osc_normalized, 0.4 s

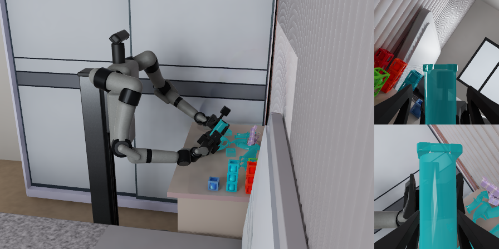R 444 23 161, 36 86 35, 81 -11 -57, 39. L 471 56 196, 24 -90 36, -84 -1 55, 60. Camera 480 -1755 855, -9 93 -34, 100 10 0

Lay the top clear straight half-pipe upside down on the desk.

[0.000, 0.000, 0.000, 0.000, 0.000, 0.000, 0.27, 0.003, -0.078, 0.001, -0.009, -0.011, 0.018, -0.22]
